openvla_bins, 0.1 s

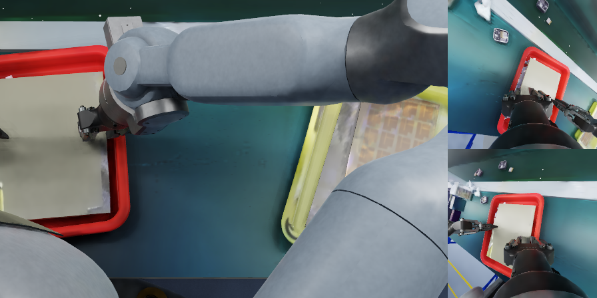R -198 -19 873, -41 24 88, 88 -13 45, 30. L -351 -13 865, 29 18 94, 84 -53 -16, 28. Camera 841, 1 -35 -94

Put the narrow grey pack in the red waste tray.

129 128 127 128 128 128 72 127 128 128 128 128 128 63
